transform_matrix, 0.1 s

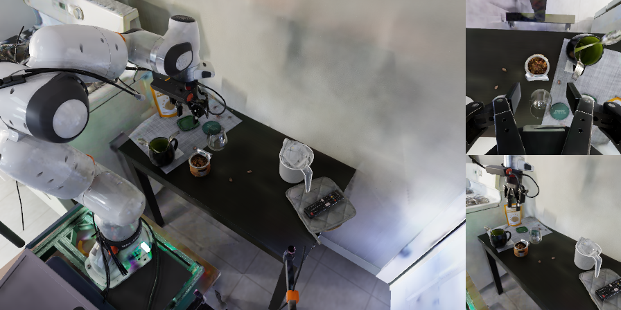R 391 62 292, -12 -1 -99, -6 100 0, 62. Camera -161 -544 1080, 51 38 -78, 60 -80 0
matrix: -0.991 -0.060 -0.123 0.391 -0.059 0.998 -0.009 0.062 0.124 -0.002 -0.992 0.292; gripper: 0.062

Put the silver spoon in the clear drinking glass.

matrix: -0.967 0.253 -0.014 0.360 0.253 0.967 -0.037 0.110 0.004 -0.040 -0.999 0.270
